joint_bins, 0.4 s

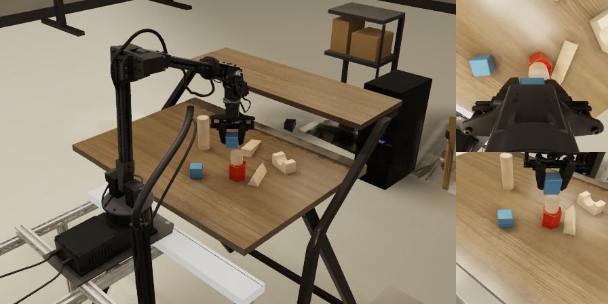R joints 0 5 18 1 68 -41, 296 -11 105, 1 0 -100, 63 -77 1, 28. Camera -511 -773 680, 63 61 -48, 69 -72 0

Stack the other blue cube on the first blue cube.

167 112 169 131 109 159 0
